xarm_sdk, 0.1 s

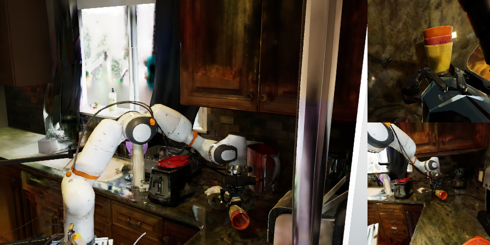R 660 123 88, -1 -13 -99, -98 21 -1, 57. Camera 224 -1252 810, 14 97 -22, 99 -14 0
arm.set_servo_cartesian([659.5, 122.7, 87.8, -179.2, -7.3, -102.1])
arm.set_gripper_position(552)

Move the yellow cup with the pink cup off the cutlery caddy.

arm.set_servo_cartesian([659.0, 111.9, 81.7, -179.4, -6.3, -103.5])
arm.set_gripper_position(184)
